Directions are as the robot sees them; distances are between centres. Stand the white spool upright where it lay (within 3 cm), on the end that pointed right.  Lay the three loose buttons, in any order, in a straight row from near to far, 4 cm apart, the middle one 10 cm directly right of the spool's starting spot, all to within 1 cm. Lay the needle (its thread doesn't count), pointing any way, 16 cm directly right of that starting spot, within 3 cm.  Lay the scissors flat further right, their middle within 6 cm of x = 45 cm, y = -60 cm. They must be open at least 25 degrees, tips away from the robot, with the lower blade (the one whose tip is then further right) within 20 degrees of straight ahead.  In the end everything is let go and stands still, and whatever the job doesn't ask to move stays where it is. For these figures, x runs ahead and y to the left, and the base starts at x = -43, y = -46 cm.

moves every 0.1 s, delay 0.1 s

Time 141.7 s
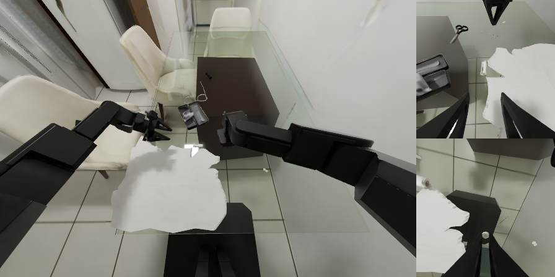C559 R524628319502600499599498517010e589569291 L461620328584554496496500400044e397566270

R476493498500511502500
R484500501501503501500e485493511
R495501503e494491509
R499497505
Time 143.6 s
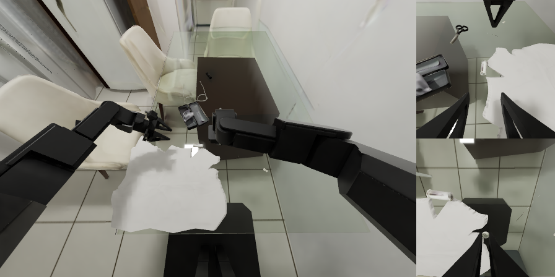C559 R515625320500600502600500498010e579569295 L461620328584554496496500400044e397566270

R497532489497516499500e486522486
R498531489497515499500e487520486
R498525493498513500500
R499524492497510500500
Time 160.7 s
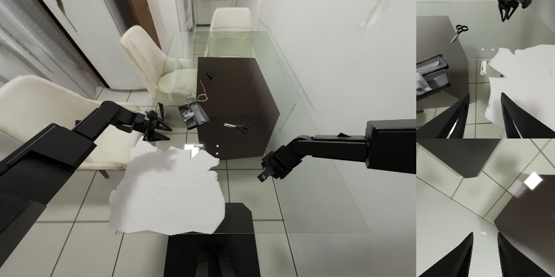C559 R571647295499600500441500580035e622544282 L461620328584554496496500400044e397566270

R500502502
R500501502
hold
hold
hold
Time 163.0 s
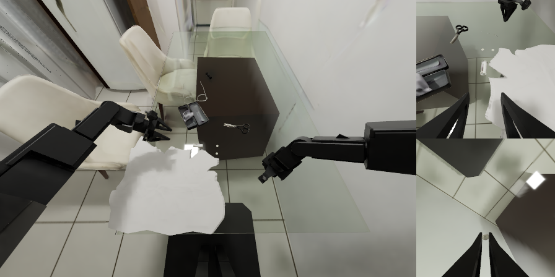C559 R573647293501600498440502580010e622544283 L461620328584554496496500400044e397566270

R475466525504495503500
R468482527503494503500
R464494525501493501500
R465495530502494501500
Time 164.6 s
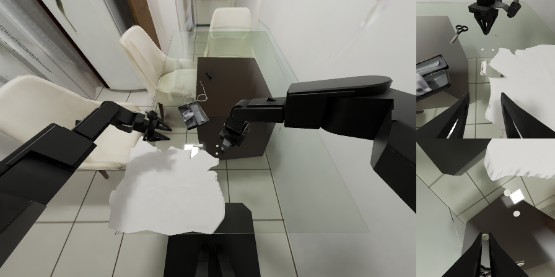C559 R527640326498600498417499556010e580543308 L461620328584554496496500400044e397566270

R475497530502496499500
R480497527503497498500
R486501522503498499500
R491504519502499499500
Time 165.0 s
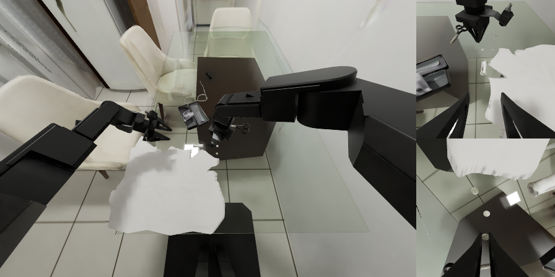C559 R516641333498600498413499550010e565541311 L461620328584554496496500400044e397566270

R498503514
R500504510
R501507506
R501508505
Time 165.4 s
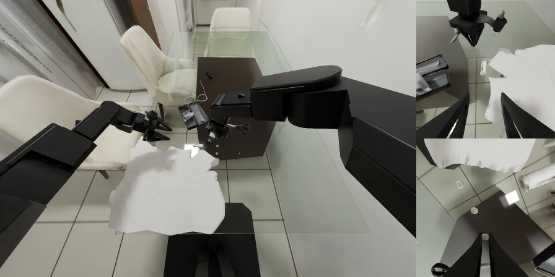C559 R514643338499600500413499549010e559541312 L461620328584554496496500400044e397566270

R500508501
R501509499
R502508501
R502507501
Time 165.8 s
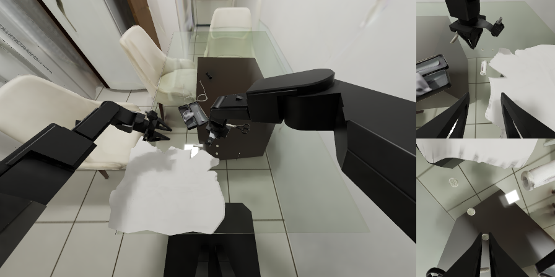C559 R514646338499600500413499549010e557543311 L461620328584554496496500400044e397566270

R501506500
R500504500
hold
Re503503499
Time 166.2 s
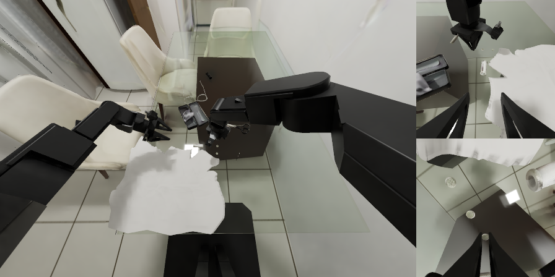C559 R514648338499600500413499550010e556544311 L461620328584554496496500400044e397566270

Re504503499
R498500498
hold
R501498502
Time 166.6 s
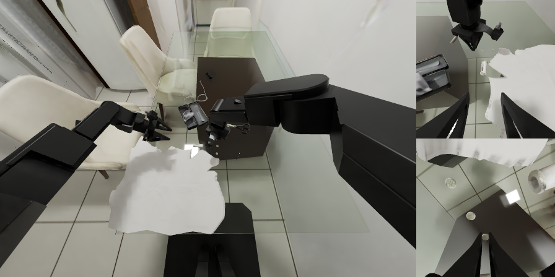C559 R515648338500600501413500549010e556545310 L461620328584554496496500400044e397566270

R500498501
hold
hold
hold
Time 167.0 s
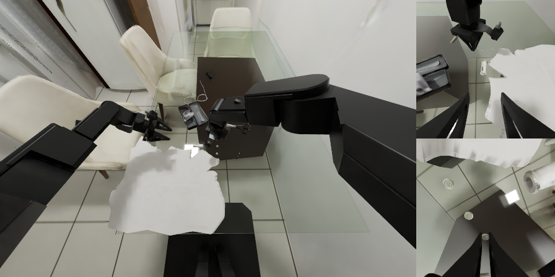C559 R514648339499600501413499549010e556545310 L461620328584554496496500400044e397566270

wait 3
R502502501
R501504501
R501504499
R501504499
R501503499500500500526
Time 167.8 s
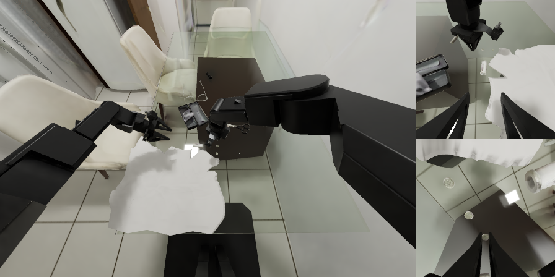C559 R514648338499600500413499549010e556545310 L461620328584554496496500400044e397566270

R501502500500500500526
R502497501500500499518
R503493502
R502480504
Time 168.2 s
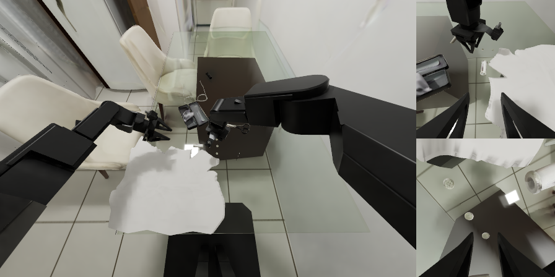C559 R514648338499600500413499549035e557545310 L461620328584554496496500400044e397566270

R502470503
R507470495501499502489
R514479483501498502489
R519489473499498502494
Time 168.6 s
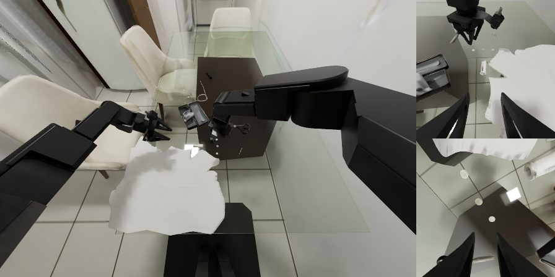C559 R519640338501600502414500550027e564541311 L461620328584554496496500400044e397566270

R518495470498498502500
R516498468498499503500
R518502464498499502500e538513487
R520502464
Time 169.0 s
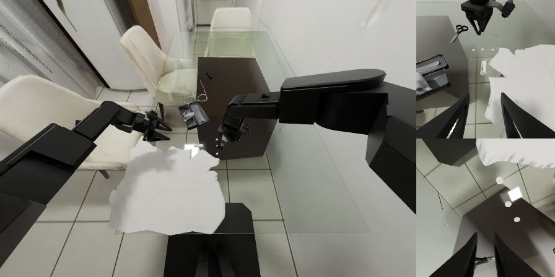C559 R529638329501600503414500551023e579541309 L461620328584554496496500400044e397566270

R517501465498499503500
R514499470498499502500
R510503476
R506507481
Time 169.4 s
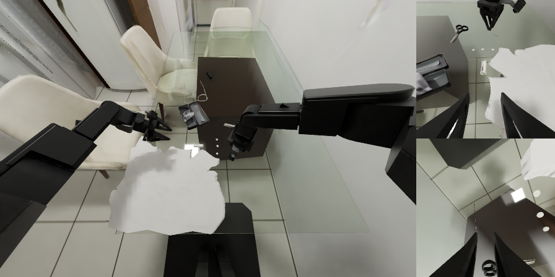C559 R538640319501600502414500551023e591545304 L461620328584554496496500400044e397566270

R503506486
R502508491
R499510495
R500512493
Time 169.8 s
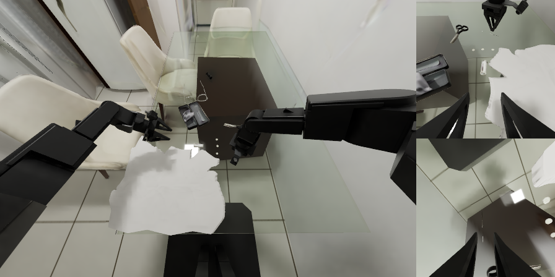C559 R539642316500600502414499551023e594547302 L461620328584554496496500400044e397566270

R500511494
R501511497
R501510499
R500508498
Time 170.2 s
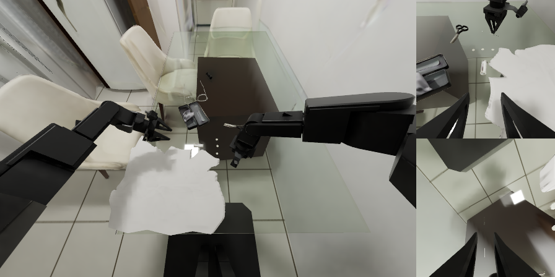C559 R540645314499600501414499551023e594548301 L461620328584554496496500400044e397566270

R498507498
R496508498
R496507497
R497505496
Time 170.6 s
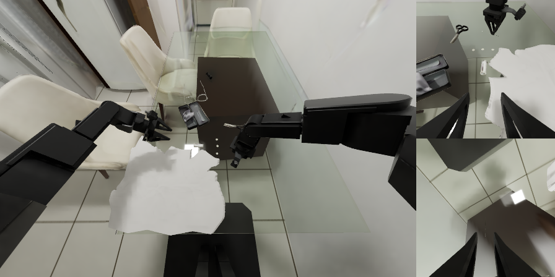C559 R540647315500600501414499551023e593549301 L461620328584554496496500400044e397566270

R497503498
R497503498
R497502499
hold
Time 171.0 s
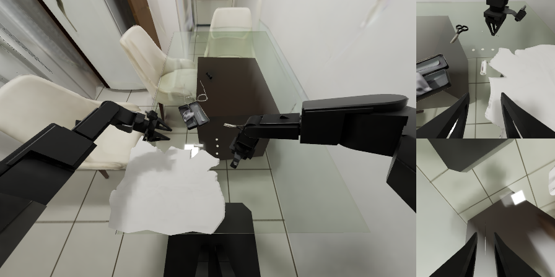C559 R540648314500600501414499551023e593549302 L461620328584554496496500400044e397566270

hold
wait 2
R500502499
R500505500
R501506499
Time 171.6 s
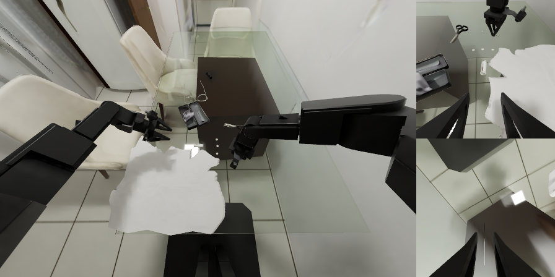C559 R540648314500600501414499550023e592550302 L461620328584554496496500400044e397566270

R500505500
R500504500500500500494
R501503499500500500494
R501503499500500500487
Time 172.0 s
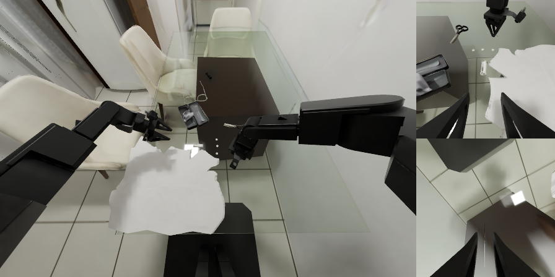C559 R539649314499600500413499550021e592550302 L461620328584554496496500400044e397566270

R501502499500500500490
R501501499500500500488
R502500498500500499494
R503491498
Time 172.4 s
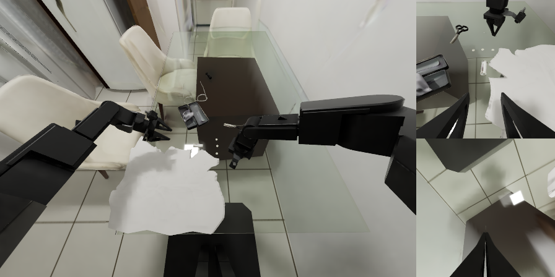C559 R539649314498600501413498550000e592550302 L461620328584554496496500400044e397566270

R502483498
R496469504500501502500
R494459510501502502500
R489466527503509502500
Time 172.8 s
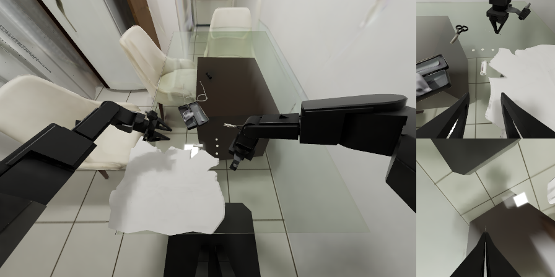C559 R539644312502600498414503551000e592549302 L461620328584554496496500400044e397566270

R483481532502516503500
R484497534502519501500
R484503533502518500500
R489504518500512501500
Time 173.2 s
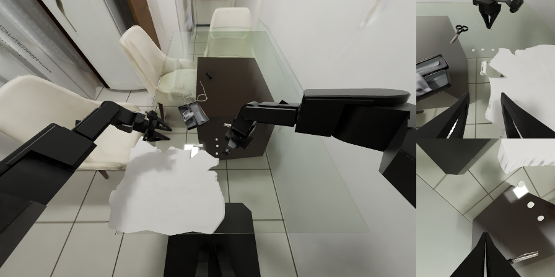C559 R534638323501600501425500567000e591547303 L461620328584554496496500400044e397566270

R494506514500508501500
R495508513500507501500
R495506509500504501500
R496506504
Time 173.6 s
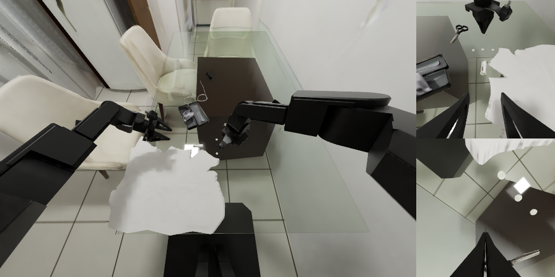C559 R531641328500600501433500574000e586550304 L461620328584554496496500400044e397566270

R499507504
R499509503
R499508501
R501507500
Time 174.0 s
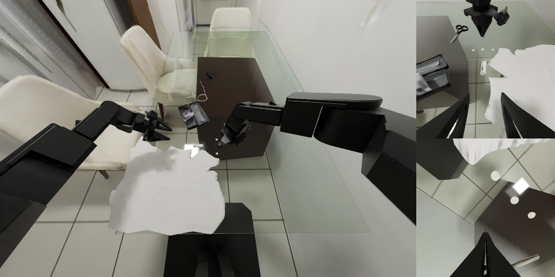C559 R530644329499600501433498575000e584551304 L461620328584554496496500400044e397566270

R501507500
R500507500
R500507500
R500504500
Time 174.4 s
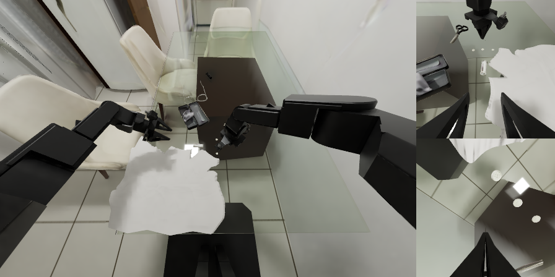C559 R530647329499600501433499575000e582552304 L461620328584554496496500400044e397566270

hold
hold
hold
R500501500 L507502501
R500503501 L513505501498501500500
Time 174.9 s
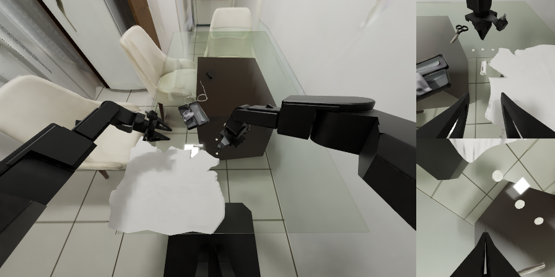C559 R530648329499600501433499575000e582553304 L461620328583555496496500400044e398566270

R500503500500500499514 L527509501495502499500
R500502499499501499508 L541513503493503499500e524504525
R499501499499500500515 L553515506492504498500e533503534
R500500499500500500509 L550522505492506502500
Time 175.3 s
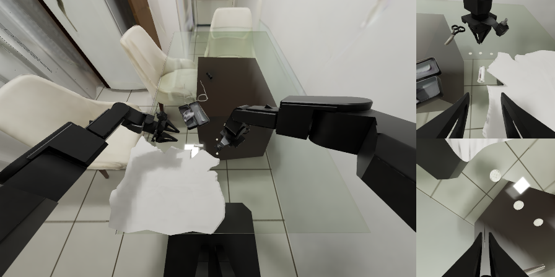C559 R530648329500600501434499575010e581553304 L471624328584554490493493401044e403568275

R502495501500500500507 L545524503493503500500
R502490502 L538526501495502500500
R502476505 L520521500e520498517
R502465507 L511515501e512495513
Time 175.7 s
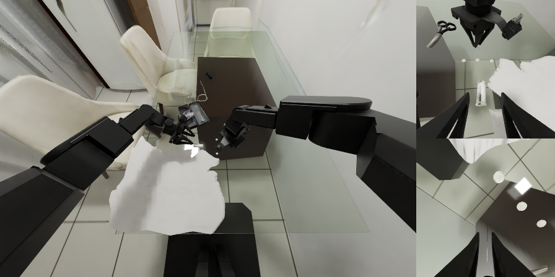C559 R531648328501600499434501575018e582552304 L486633329583553483489485402044e416570284

R508464520503511502508 L502509501500502503500
R515471528503521502508 L503503502
R524484529502526501505 L507499502
R531491532501529500500 L507498502
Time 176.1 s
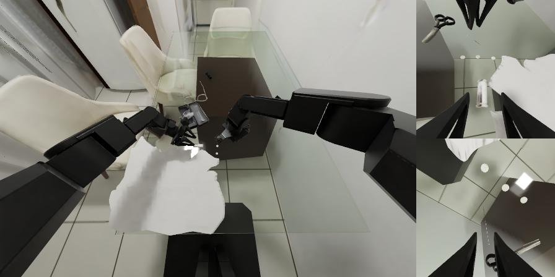C559 R532638333500600499447500585025e587549304 L486636329582555482489484402044e418569286

R533493533501530500500 L506498502
R533494531501530499500 L506498502
R532495527500530499500 L505499501
R532496527500530500500e512506492 L502500500e499493505
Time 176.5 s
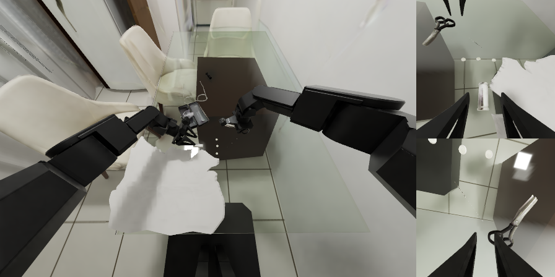C559 R542634344500600501485499599025e591549302 L488636329582554482488485402044e418569287

R531499525500527500500e509507493 Le498492505
R528502523499525501500 L494503499
R523508517500514500500 L497500501
R517512514500505500500 L497500501
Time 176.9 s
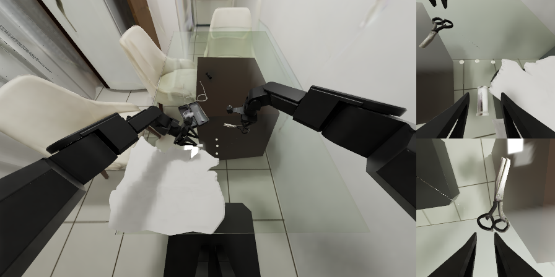C559 R551635353500600500519500598025e593551301 L490636329582554481487485402044e419568289

R508507507 L497500500
R501500505 L497501500
R501497503 L497501500
R501497503 L497501499
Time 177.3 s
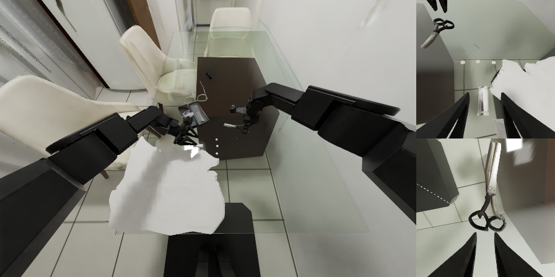C559 R554638355499600500522500598025e591551301 L489636329582554481488485402044e419568289

R501497503
R501497503
R501498502
R501499501
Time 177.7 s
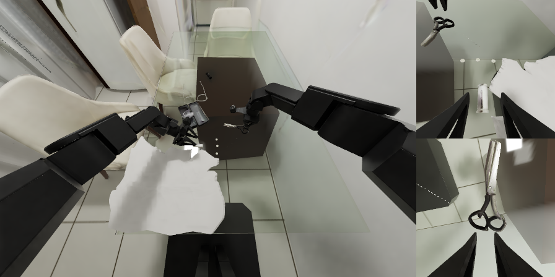C559 R554638355499600500522500598025e591551301 L489636329582554481488484402044e418567288

R501499502
R500499501
R500498501
R499498501
R499498501
R499498501
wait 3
R503505502 L502506500500499499487
R505510503 L503512500500498499487
R506514503 L503518497499499501494
R504514502 L504517496
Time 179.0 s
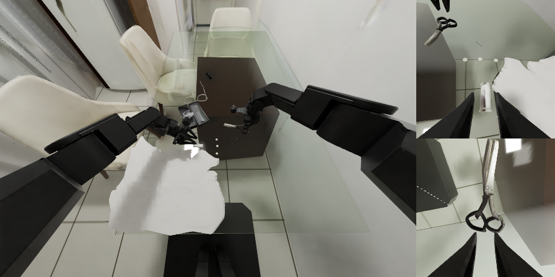C559 R555640356499600501521500598025e589551302 L487638330582554484491486401031e419568289

R502510501 L509513495
R502508500 L511510496
R501508499 L509510497
R501508499 L508511496
